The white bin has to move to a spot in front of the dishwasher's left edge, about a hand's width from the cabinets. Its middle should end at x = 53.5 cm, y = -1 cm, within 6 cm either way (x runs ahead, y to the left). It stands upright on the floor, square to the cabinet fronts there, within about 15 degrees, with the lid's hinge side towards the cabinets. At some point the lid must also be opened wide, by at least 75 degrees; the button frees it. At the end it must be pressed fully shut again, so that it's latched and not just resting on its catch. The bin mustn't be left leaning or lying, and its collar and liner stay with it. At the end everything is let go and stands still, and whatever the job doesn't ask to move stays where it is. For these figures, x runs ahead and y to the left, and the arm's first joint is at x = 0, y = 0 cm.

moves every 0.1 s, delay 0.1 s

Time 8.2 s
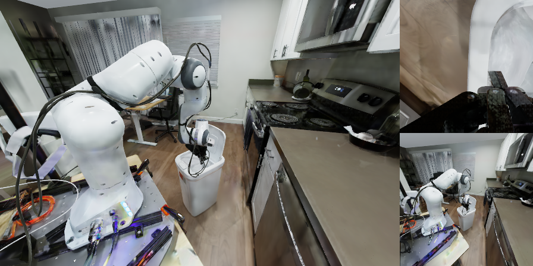C528 R501667446499600500443500582000e478507388

hold
hold
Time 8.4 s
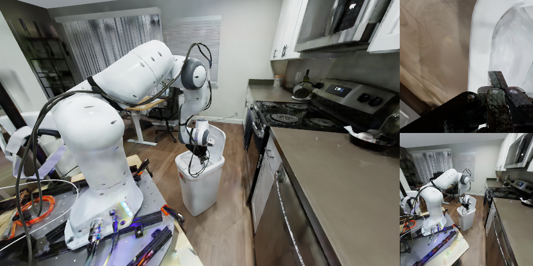C528 R501667445499600500443500582000e478507388

hold
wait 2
R511502506500500500540
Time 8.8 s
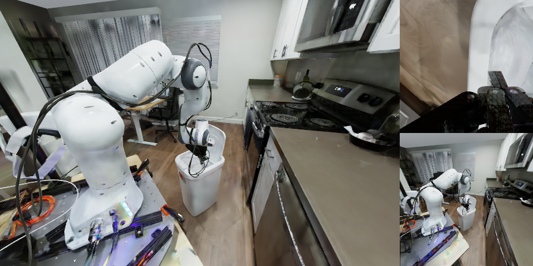C528 R501667446499600500443500582000e478507388

R523504512500500500540
R537510519500500500540
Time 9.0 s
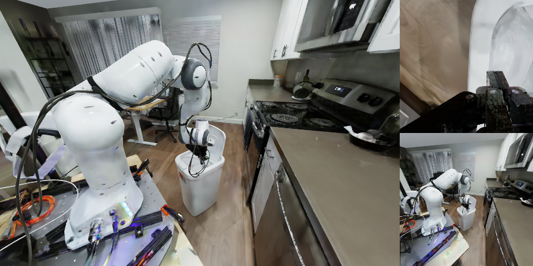C528 R502667446500600499443500582007e479508388

R546516524501500501540
R542530524501500501540
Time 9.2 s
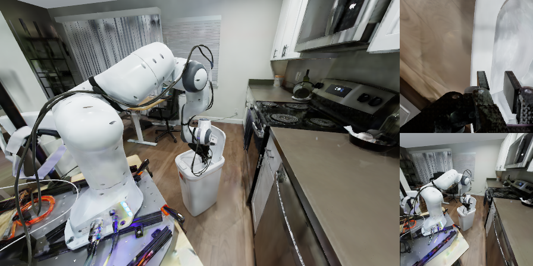C528 R509667449500600499442501582029e481511387

R534543522501500501540
R519554517501501501540
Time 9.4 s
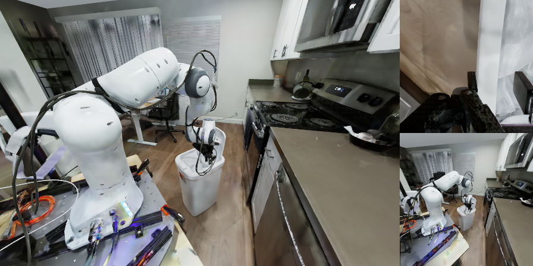C528 R516671451501600498442502581047e483517387

R508560513501501502540
R502557511502500501531
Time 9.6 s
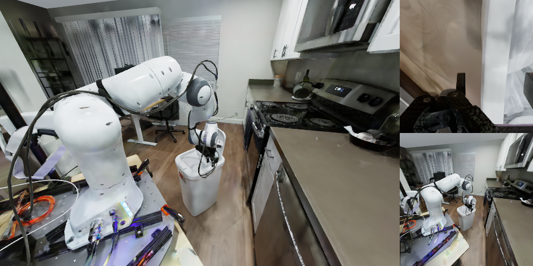C528 R518679452500600498442501582065e484525387

R501552510502500501523
R501543510502500500513
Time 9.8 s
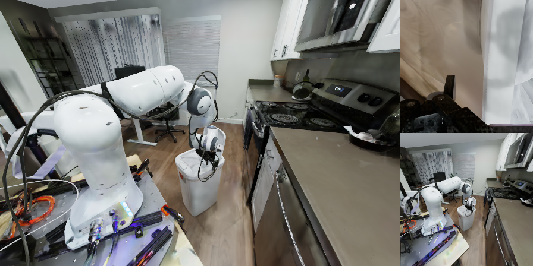C528 R518687452499600498442501582083e484533387

R502535511502500500505
R501523510
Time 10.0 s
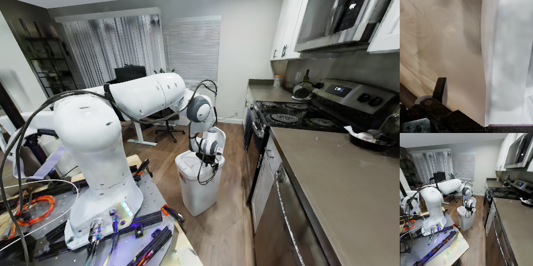C528 R518691452499600499442500582087e483538387

R501513510
R500505508
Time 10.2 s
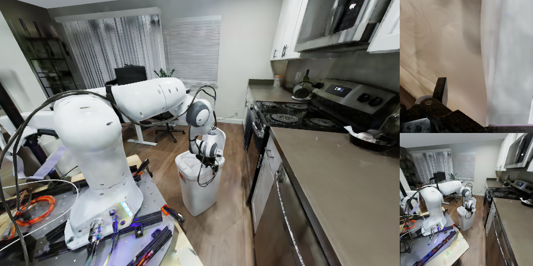C528 R518695452499600499442500582087e483542387

R500501508
R499500506
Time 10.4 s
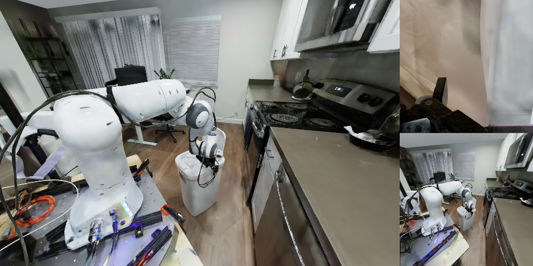C528 R518696453500600500442500582087e483543387

R498500505
R497501504
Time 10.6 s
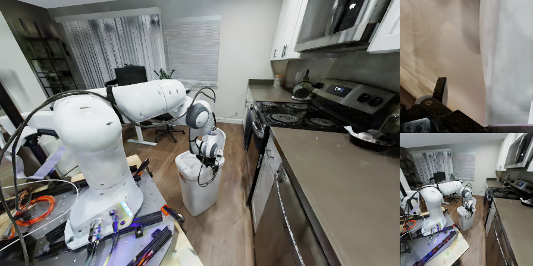C528 R519695454499600500442500582087e482543387

R498502502
hold
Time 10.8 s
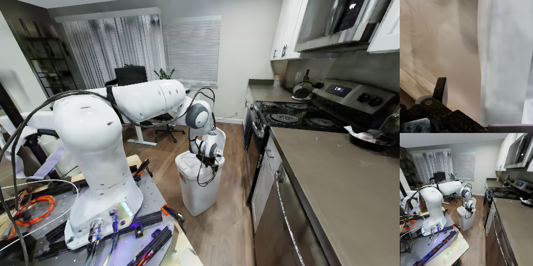C528 R518695455499600500442499582087e482543387

R502501498
R503500498
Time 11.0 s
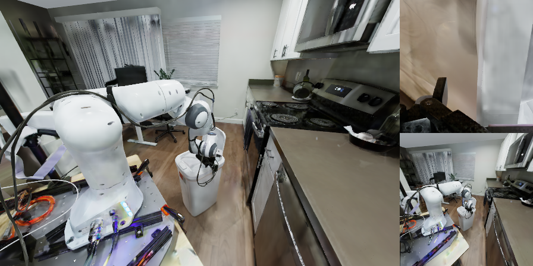C528 R517696455499600500442499582087e482544388

R503499498
R502499498
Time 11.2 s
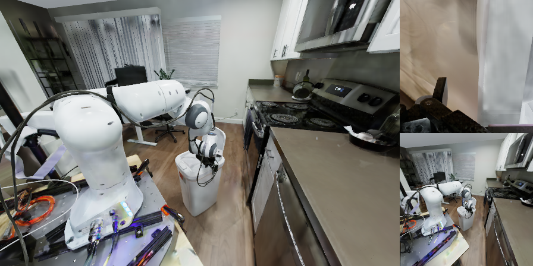C528 R518696455499600500442499582087e482544388

hold
hold
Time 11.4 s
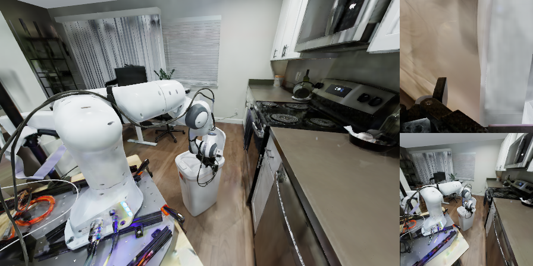C528 R518696455499600500442499582087e482544388

hold
hold
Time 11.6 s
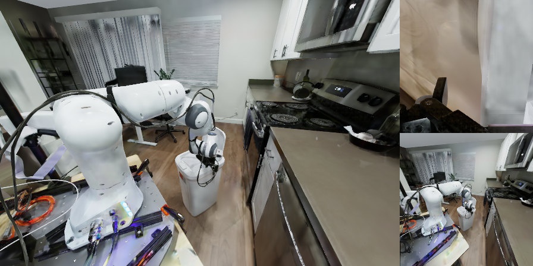C528 R518696454499600500442499582087e482544388

hold
R499499500500500500460
R499499500500500500460
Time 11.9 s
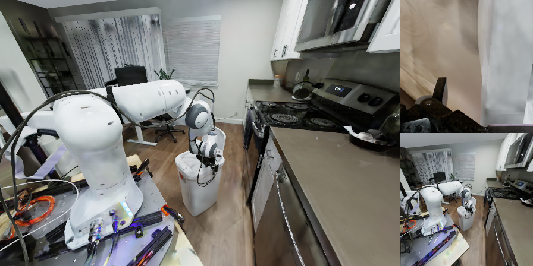C528 R518696454499600500442499582086e482544388

R500499500500500500460
R500499500500500500460
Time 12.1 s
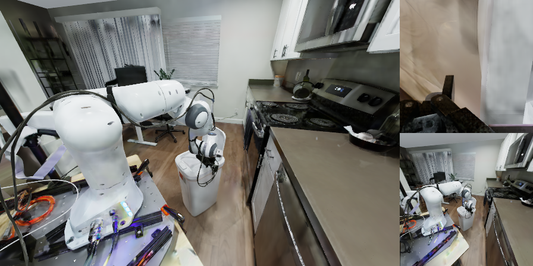C528 R518696454499600500442499582071e482544388

R500499500500500500460
R500499500500500500460
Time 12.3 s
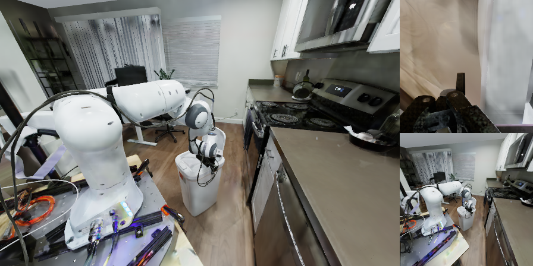C528 R518696455499600500442499582052e482544388

R500499500500500500460
R500499500500500500463
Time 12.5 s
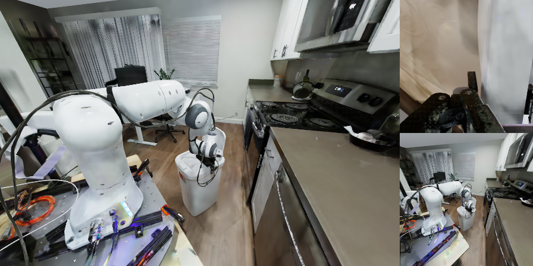C528 R518696455499600500442499582033e482544388

R500499499500500500472
R500499499500500500473
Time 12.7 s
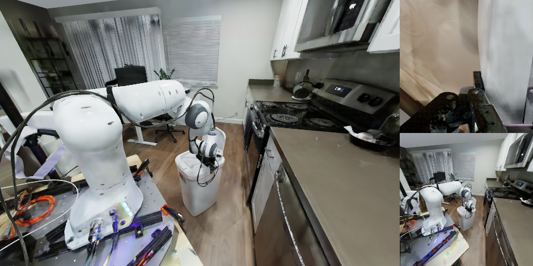C528 R518696455499600500442499582027e482544388

R500499500500500500473
hold
R500492498500501500490
R500484496
R502484477500507500490
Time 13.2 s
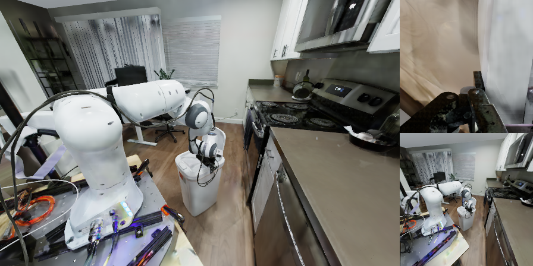C528 R518696454499600500442499582027e482544388

R505484459500513500490
R508484442499518500490
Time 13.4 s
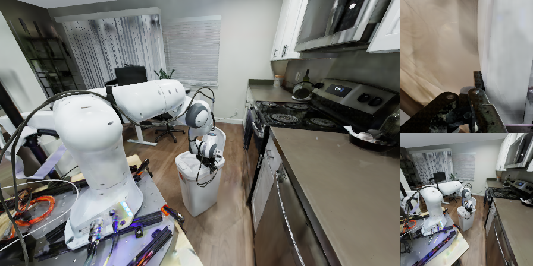C528 R518696452499600500444499583027e482542388

R512483430499522500490
R512483425499524500490
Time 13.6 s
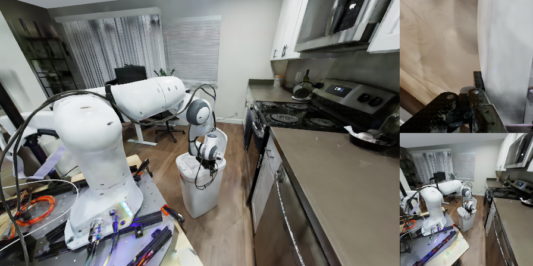C528 R518696446499600500451499587027e484539387

R511483424499525500490
R508483427500525500490
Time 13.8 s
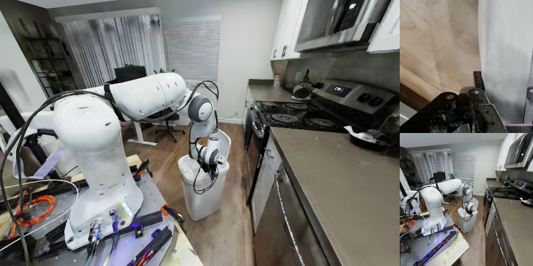C528 R520696435499600500461499592027e486536385

R505483430500525500490
R504483434500525500490
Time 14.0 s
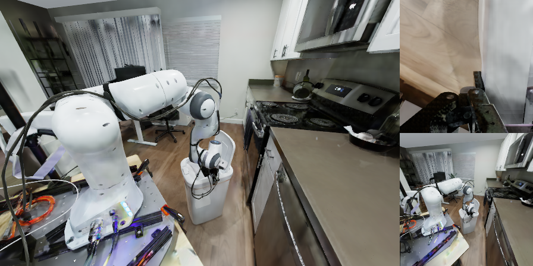C528 R522696424499600500471500596027e489533382

R503483437500525500490
R504483440500525500490
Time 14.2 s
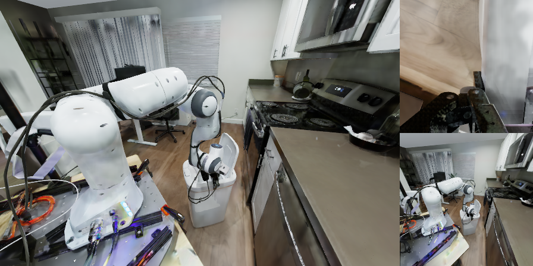C528 R522696414499600500482500598027e491531380

R505483443501525500490
R506483445501526500490
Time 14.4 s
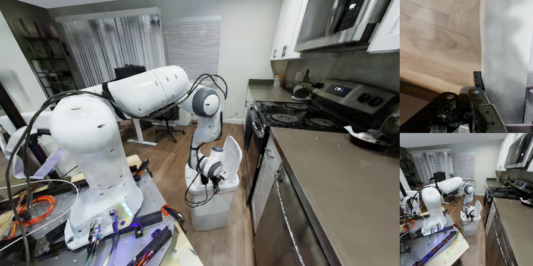C528 R523696405499600499493501600027e493530377

R506483447501526499490
R506484449501525499490
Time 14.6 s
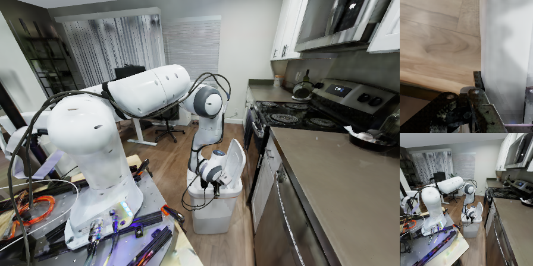C528 R523696397499600499503501600027e495529374

R506484451501525499490
R503487460501519499490
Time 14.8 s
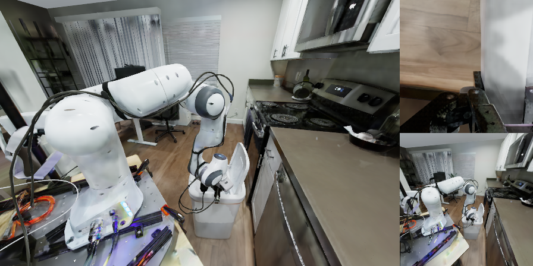C528 R524696389499600499514501599027e497528371

R501489467502514500490
R498491475502510499490
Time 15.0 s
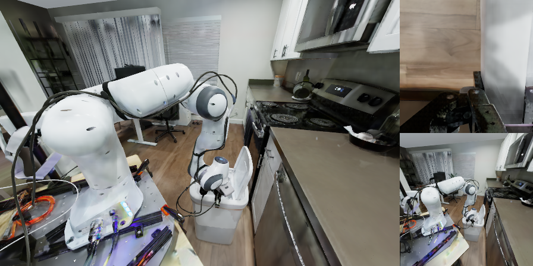C528 R524696382499600499522501598027e499528368

R496494481502507499490
R495496484502505500490
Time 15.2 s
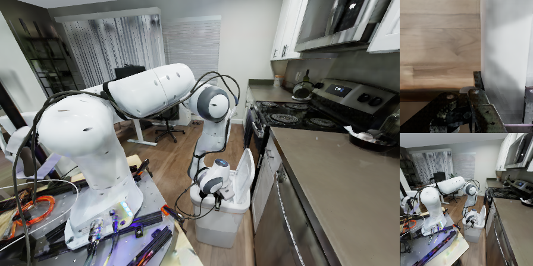C528 R524696378499600499525501597027e500528366

R495498485501504500490
R496498488501503500490
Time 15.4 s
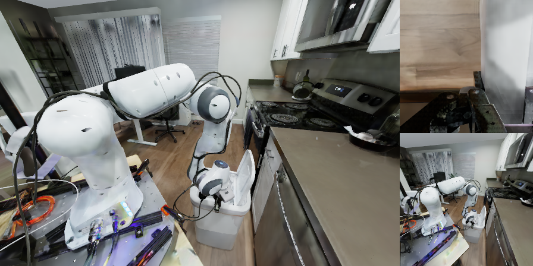C528 R523696375499600499527501596027e501528365

R497498491
R498498493
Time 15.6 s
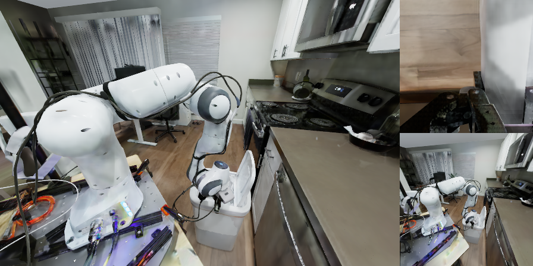C528 R523696375499600499527501596027e501528364

R498498494
R498498495
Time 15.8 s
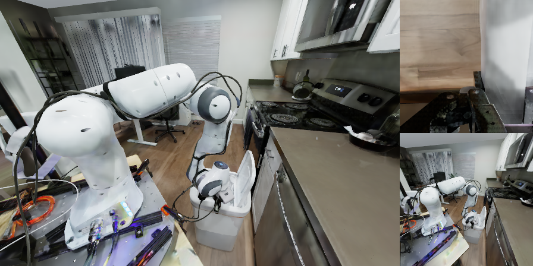C528 R523696374499600500528501596027e501528364

R498498495
R499498497
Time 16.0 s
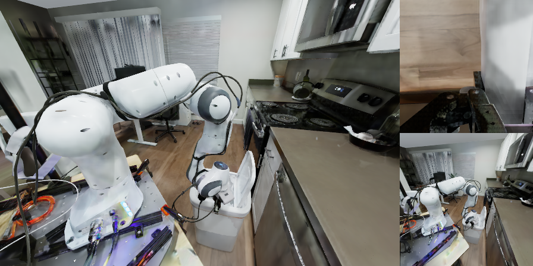C528 R523696373499600500528501596027e501528364

R500498500
R500498502
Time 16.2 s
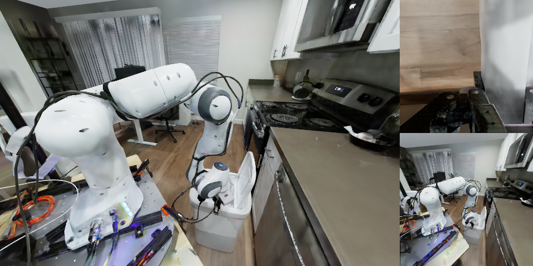C528 R522696372499600500529500596027e501528363

R500498503
R500498504
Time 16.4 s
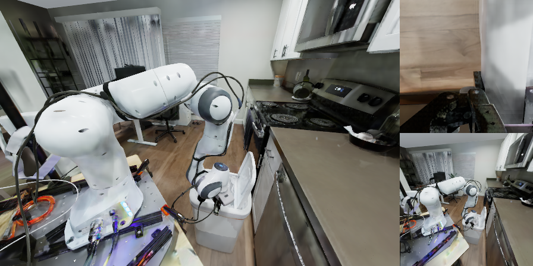C528 R522696372499600500529500596027e502528362

R500498504
R500498504
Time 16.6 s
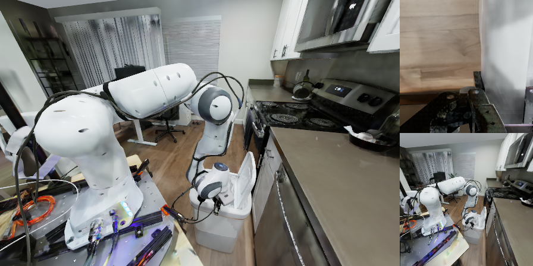C528 R522696372499600500529500596027e502528362

R500498504
R500498504
R501498504
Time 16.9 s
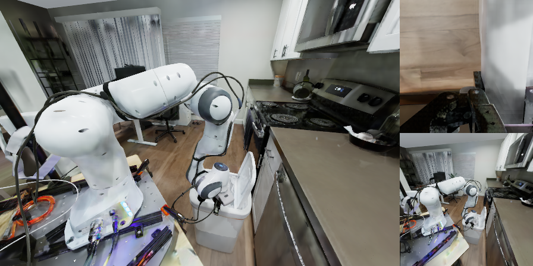C528 R522696372499600500529500596027e502528362

R501498503500500500536
R501498503500500500536
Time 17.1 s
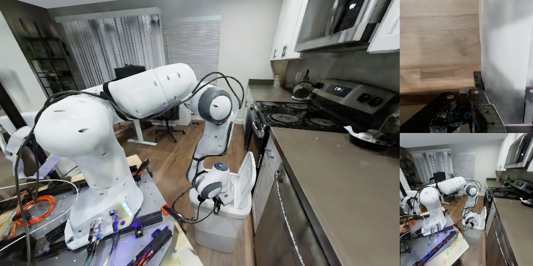C528 R522696372499600500529500596027e502528362

R501484503500500500536
R499471502500499500529
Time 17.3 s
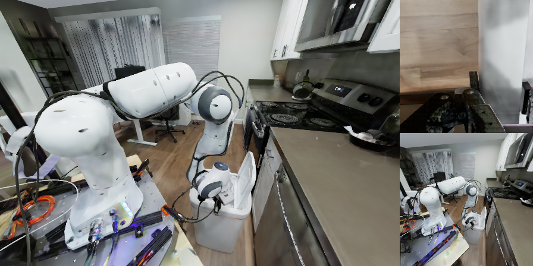C528 R523695373500600500530500595039e502526362

R497454501500499501520
R496441500500499501511
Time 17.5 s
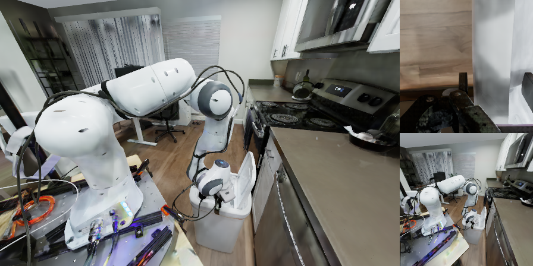C528 R524690373500600501530499595057e501522362

R504428502
R511420505
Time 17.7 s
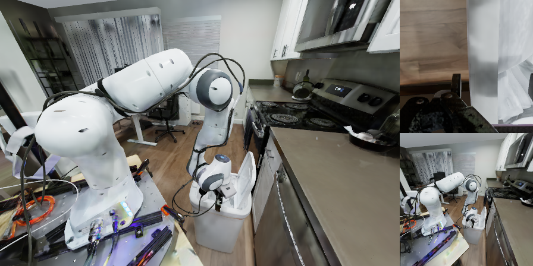C528 R526679374502600502530498595064e500511362

R518416507498498503500
R523413508498498504500
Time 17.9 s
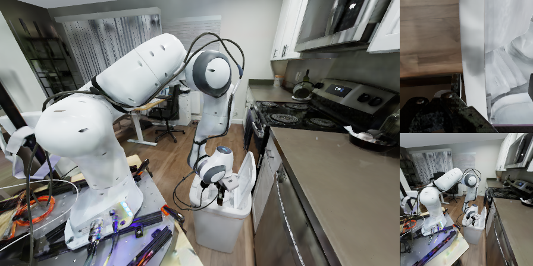C528 R529670375503600502530498595064e497503361

R525413509499498504500
R526414509499497504500
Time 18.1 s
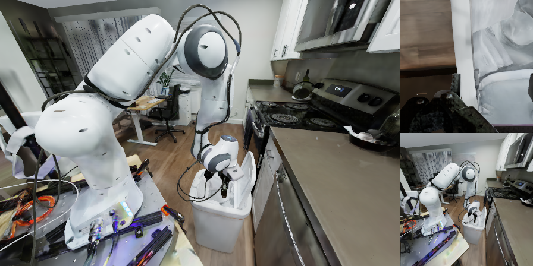C528 R533656377503600501531498595064e493491358

R527416508500497504500
R529417508500497504500
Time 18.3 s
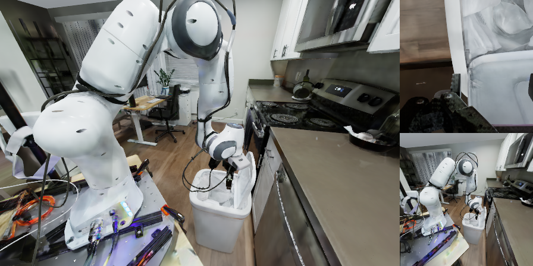C528 R538643379502600500531499595064e488481354

R536424509500497503500
R544430510500497503500
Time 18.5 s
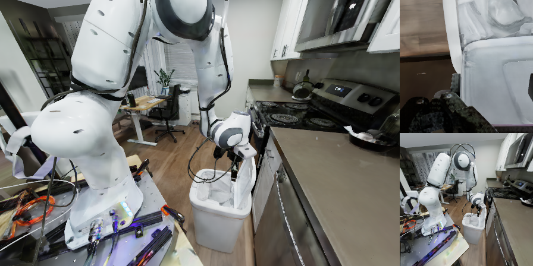C528 R543629380502600500531499595064e482473350

R558449510501497503500
R570467509501497504500
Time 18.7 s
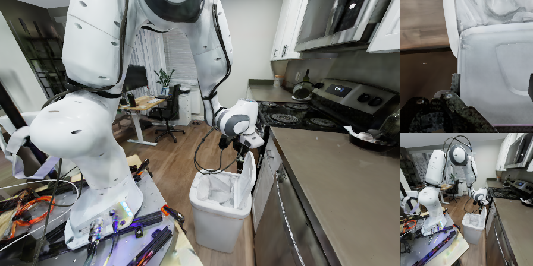C528 R549617381503600499531500595064e477468348

R577493507501497504500
R581513507502496505500
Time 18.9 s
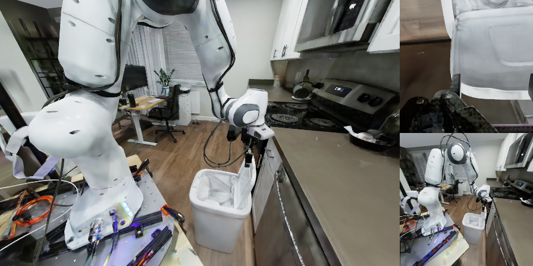C528 R561608380503600499531500595064e477467346

R568541509502496505500
R554562512502497505500
